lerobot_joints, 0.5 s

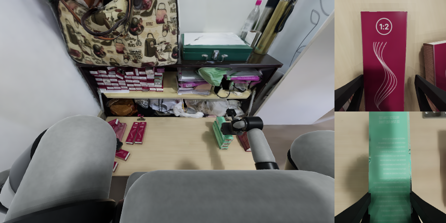R joints 14 22 11 -122 16 74 -5, 486 -296 120, 49 1 -87, -1 -100 -1, 42. L joints -3 54 -11 -73 -30 -37 -69, 380 383 34, -14 -29 -95, -95 32 4, 65. Torso joints 11. Base. Camera 65 61 718, 70 0 -72, 0 -100 0
{"right_j1.pos": 14.0, "right_j2.pos": 21.7, "right_j3.pos": 10.6, "right_j4.pos": -121.9, "right_j5.pos": 16.0, "right_j6.pos": 74.3, "right_j7.pos": -5.3, "right_grip.pos": 46, "left_j1.pos": -3.2, "left_j2.pos": 54.1, "left_j3.pos": -10.9, "left_j4.pos": -72.9, "left_j5.pos": -30.3, "left_j6.pos": -36.9, "left_j7.pos": -69.2, "left_grip.pos": 72, "t1.pos": 10.9, "forward.pos": 0.0, "left.pos": 0.0, "turn_left.pos": 0.0}

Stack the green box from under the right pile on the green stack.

{"right_j1.pos": 14.0, "right_j2.pos": 21.8, "right_j3.pos": 10.4, "right_j4.pos": -120.4, "right_j5.pos": 16.0, "right_j6.pos": 72.7, "right_j7.pos": -5.4, "right_grip.pos": 78, "left_j1.pos": -3.4, "left_j2.pos": 52.2, "left_j3.pos": -10.6, "left_j4.pos": -70.8, "left_j5.pos": -31.9, "left_j6.pos": -37.7, "left_j7.pos": -68.6, "left_grip.pos": 65, "t1.pos": 10.9, "forward.pos": 0.0, "left.pos": 0.0, "turn_left.pos": 0.0}
